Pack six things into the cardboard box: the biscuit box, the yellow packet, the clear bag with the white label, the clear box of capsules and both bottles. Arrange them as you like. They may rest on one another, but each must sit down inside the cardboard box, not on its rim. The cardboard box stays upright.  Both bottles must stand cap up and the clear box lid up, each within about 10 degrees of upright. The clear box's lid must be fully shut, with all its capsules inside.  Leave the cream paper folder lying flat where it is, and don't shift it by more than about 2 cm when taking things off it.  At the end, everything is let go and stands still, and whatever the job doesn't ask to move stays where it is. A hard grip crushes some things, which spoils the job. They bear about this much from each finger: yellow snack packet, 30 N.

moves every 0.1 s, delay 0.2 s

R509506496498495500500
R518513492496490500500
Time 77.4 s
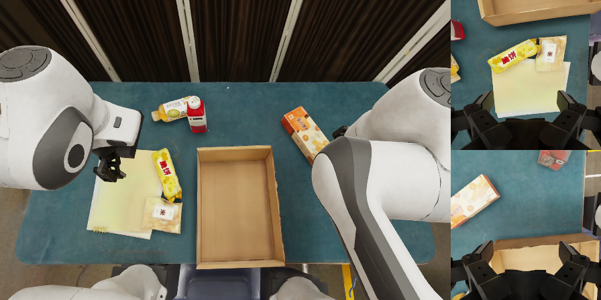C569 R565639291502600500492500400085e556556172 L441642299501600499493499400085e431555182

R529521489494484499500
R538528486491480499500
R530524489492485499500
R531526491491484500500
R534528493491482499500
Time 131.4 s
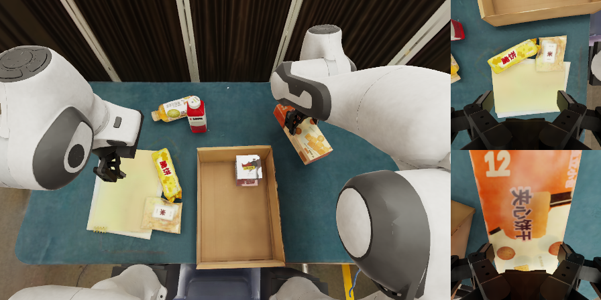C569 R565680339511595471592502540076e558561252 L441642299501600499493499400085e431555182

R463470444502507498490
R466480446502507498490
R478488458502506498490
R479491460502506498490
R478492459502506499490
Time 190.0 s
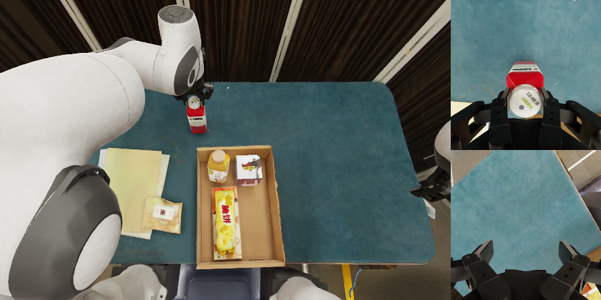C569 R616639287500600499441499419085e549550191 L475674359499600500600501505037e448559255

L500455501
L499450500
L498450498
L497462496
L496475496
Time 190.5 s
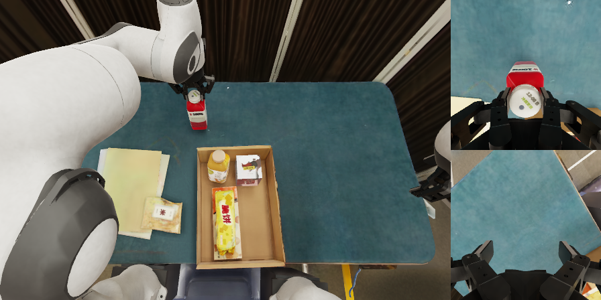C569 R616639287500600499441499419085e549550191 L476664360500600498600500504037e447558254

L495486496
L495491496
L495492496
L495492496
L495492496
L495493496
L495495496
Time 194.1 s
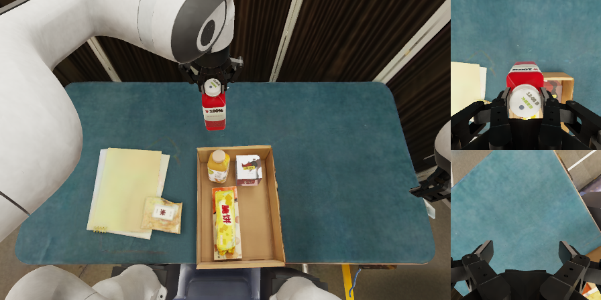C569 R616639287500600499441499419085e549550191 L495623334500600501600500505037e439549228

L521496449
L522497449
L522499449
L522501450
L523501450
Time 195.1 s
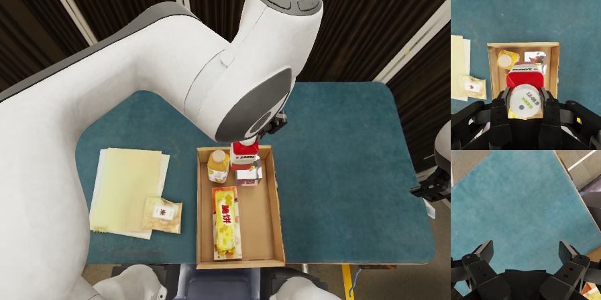C569 R616639287500600499441499419085e549550191 L514625303496600501600503504037e436548215

L525513454499499497490
L521521459499499497490
L518528464499499497490
L514532469499499497490
L508538478498499497490
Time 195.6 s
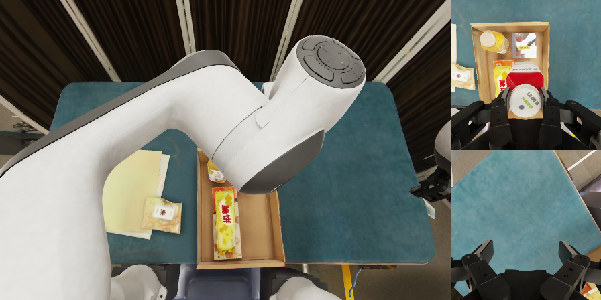C569 R616639287500600499441499419085e549550191 L524632289497600502600503504037e436548212

L503542485498499497490
L501538491498499498490
L501541494
L504544496498499498490
L506541497
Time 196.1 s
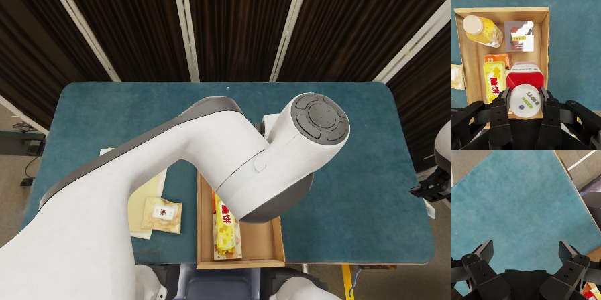C569 R616639287500600499441499419085e549550191 L525646284498600503600502504037e437548212

L506542497
L505540498
L504536498
L504529499
L503524500
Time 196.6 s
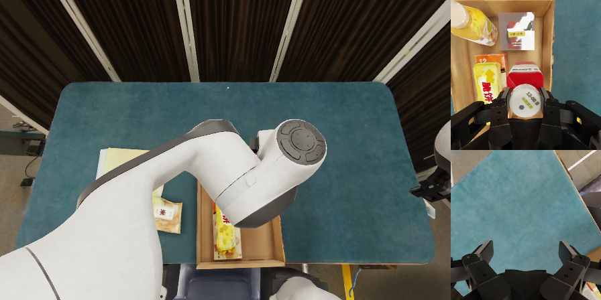C569 R616639287500600499441499419085e549550191 L526661284499600502600501504037e440548216

L503520501
L502517501
L502515501
L501514501
L501514502
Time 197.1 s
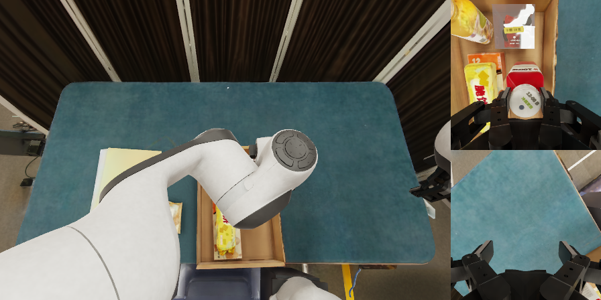C569 R616639287500600499441499419085e549550191 L526668283500600501600500504037e443548219

L501514502
L501514502
L501511502
L501508502
L501506502
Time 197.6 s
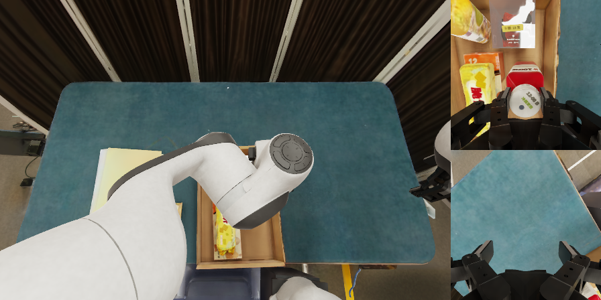C569 R616639287500600499441499419085e549550191 L526672283500600501600500505037e445548221

L500504502
L500503502
L500502502
hold
hold
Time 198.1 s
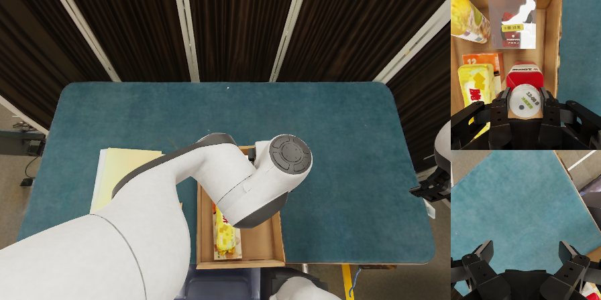C569 R616639287500600499441499419085e549550191 L526673283500600501600500505037e446549222

hold
L502499500499501500540
L502499500499501500540
L501499500499501500540
L500500499499500501539
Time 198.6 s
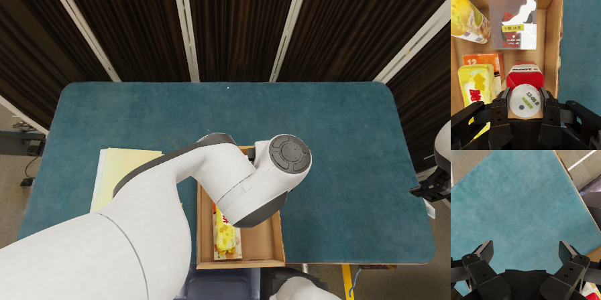C569 R616639287500600499441499419085e549550191 L526673284500600501600500505046e446549222

L498503497499500501527
L496505496499500502514
L496505497
L497504497
L498504498
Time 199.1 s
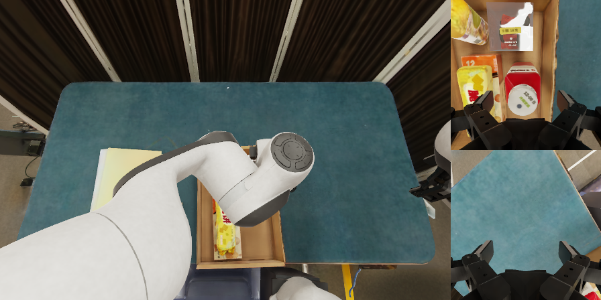C569 R616639287500600499441499419085e549550191 L527672284500600501600500505085e446549222

L499502499
hold
hold
hold
hold
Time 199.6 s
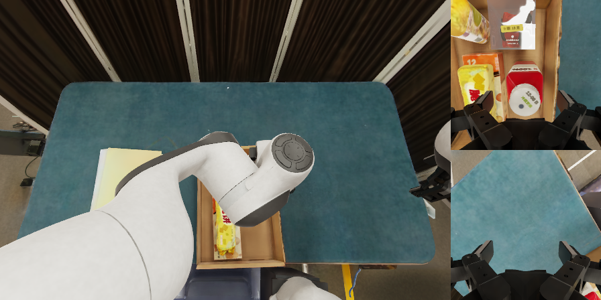C569 R616639287500600499441499419085e549550191 L526673284499600501600501505085e446549223

hold
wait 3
L497488499498501499500
L493477499495502499500
L480472497493503499500
L468468497491503498500
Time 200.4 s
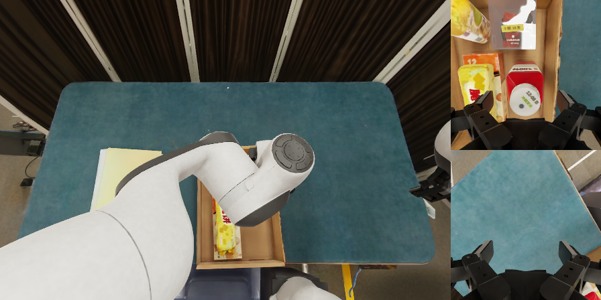C569 R616639287500600499441499419085e549550191 L526673283498600500600502505085e445549222

L463470497492503497500
L457480495491503497500
L453491491491503497500
L451500488491503496500
L450507487490503496500
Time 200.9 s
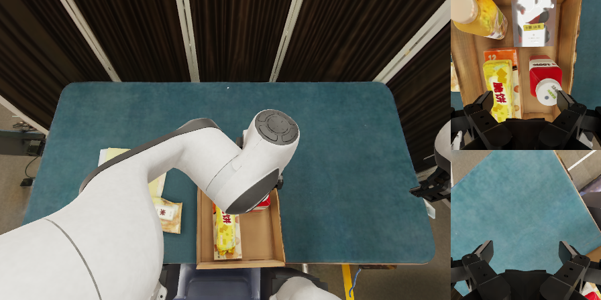C569 R616639287500600499441499419085e549550191 L514666284496599490600504502085e440548218

L451509487490504495500
L453509488490503495500
L455510488491503495460
L456511488491503495460
L458511488491503494460
